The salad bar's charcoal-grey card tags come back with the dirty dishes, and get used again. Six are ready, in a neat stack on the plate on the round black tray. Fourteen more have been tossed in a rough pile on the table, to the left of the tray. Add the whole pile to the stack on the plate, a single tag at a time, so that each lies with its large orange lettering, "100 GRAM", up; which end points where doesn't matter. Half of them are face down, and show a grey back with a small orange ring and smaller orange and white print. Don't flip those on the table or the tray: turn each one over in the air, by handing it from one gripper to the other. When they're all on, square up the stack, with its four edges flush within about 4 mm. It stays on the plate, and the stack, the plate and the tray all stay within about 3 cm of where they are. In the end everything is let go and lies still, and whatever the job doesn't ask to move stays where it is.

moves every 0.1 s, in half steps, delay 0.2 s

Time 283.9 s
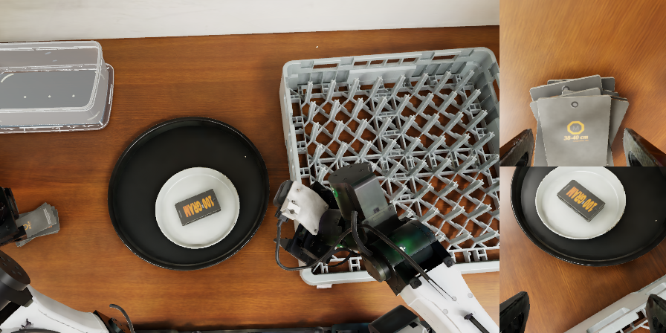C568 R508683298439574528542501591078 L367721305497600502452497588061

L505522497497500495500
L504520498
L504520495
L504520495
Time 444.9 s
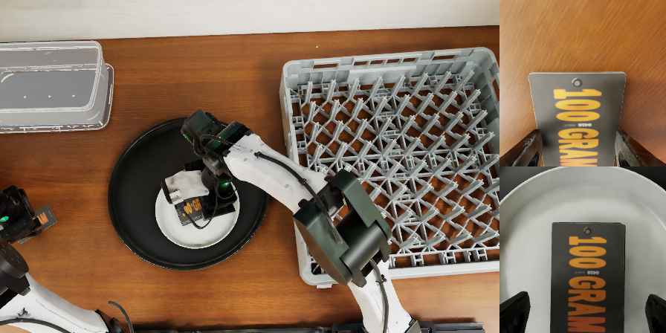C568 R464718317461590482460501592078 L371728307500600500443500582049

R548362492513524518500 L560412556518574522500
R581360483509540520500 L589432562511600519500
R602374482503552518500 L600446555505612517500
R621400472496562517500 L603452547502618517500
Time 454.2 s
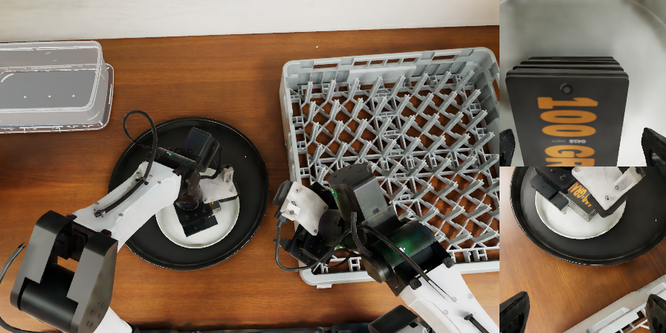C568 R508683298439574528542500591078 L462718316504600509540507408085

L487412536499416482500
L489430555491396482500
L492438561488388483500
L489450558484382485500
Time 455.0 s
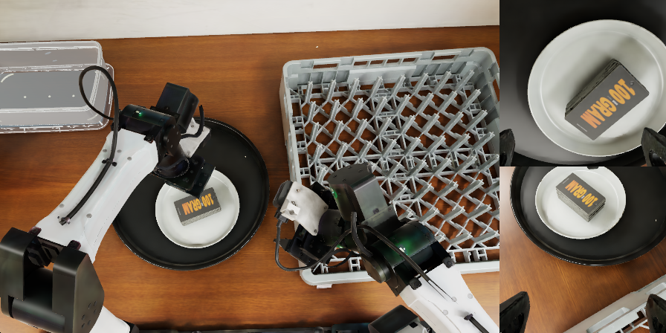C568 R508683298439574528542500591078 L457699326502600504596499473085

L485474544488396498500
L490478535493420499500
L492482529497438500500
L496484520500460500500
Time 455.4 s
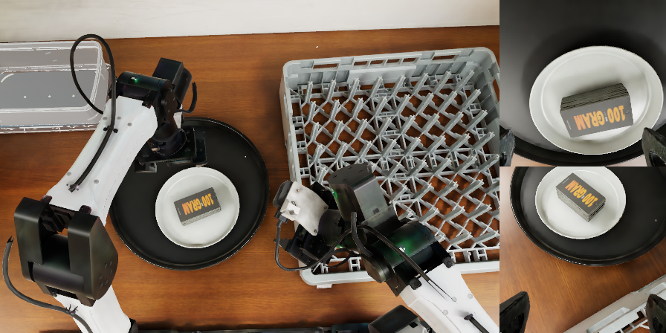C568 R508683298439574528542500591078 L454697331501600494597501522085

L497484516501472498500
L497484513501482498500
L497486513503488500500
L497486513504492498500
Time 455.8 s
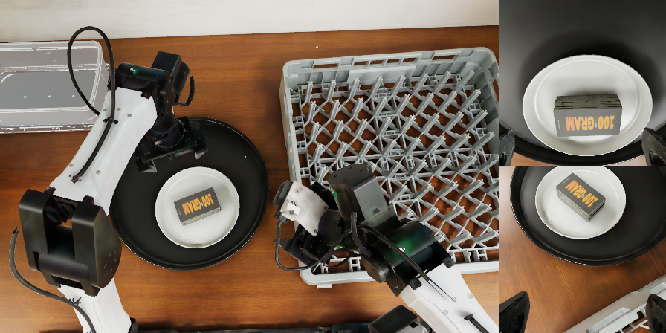C568 R508683298439574528542500591078 L454697332501600493593502536085

L497486513504494498500
L497488510503494500500
L498494506
L500498503
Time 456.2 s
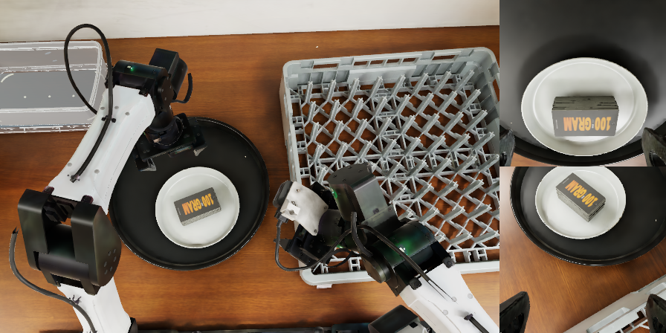C568 R508683298439574528542500591078 L454695333502600494592501539085

hold
hold
hold
hold
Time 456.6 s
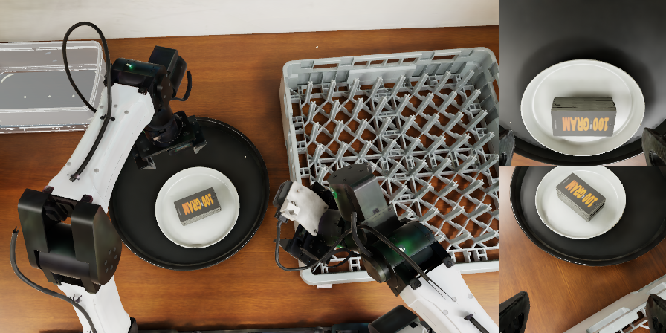C568 R508683298439574528542500591078 L454695334502600494592501540085

hold
hold
hold
hold
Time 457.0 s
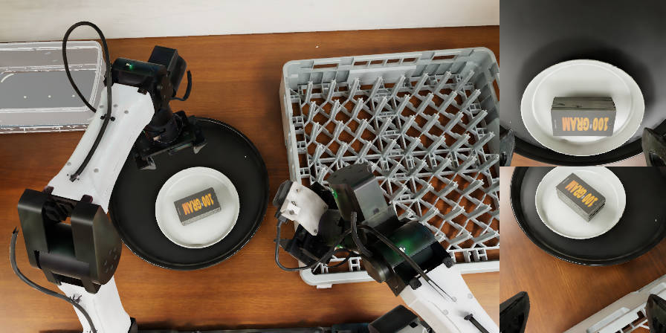C568 R508683298439574528542500591078 L454695334502600494592501540085

hold
hold
hold
hold
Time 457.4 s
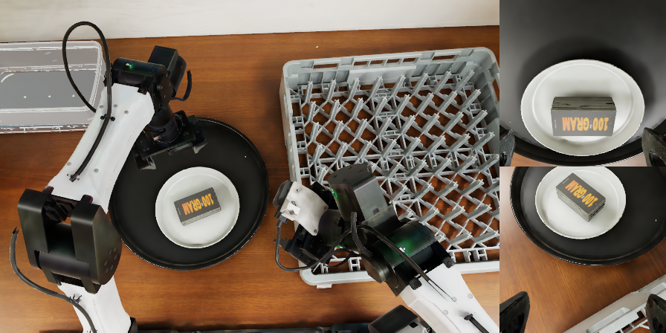C568 R508683298439574528542500591078 L454695334502600494592501540085

hold
hold
hold
hold
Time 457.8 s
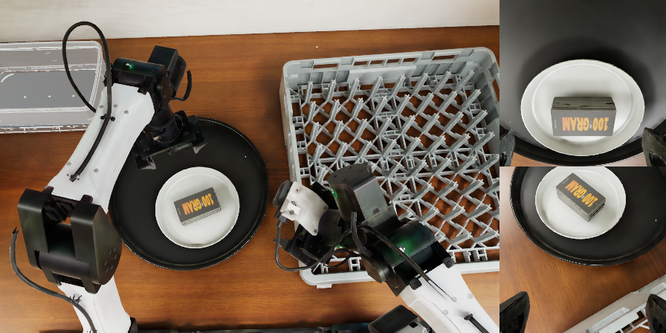C568 R508683298439574528542500591078 L454695334502600494592501540085

done
